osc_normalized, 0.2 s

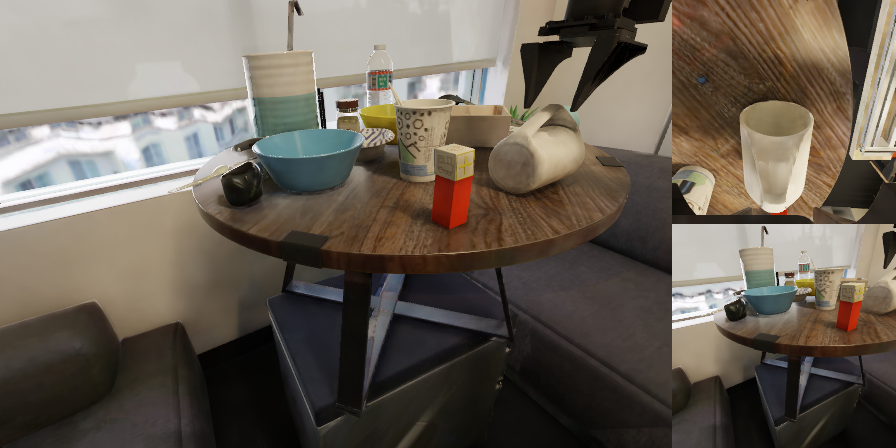R 411 22 118, -2 12 -99, -100 1 2, 53. Camera 207 493 189, 74 -48 -47, -57 -82 -6

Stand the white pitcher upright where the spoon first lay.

[-0.003, 0.000, 0.001, -0.001, -0.005, 0.001, -0.44]
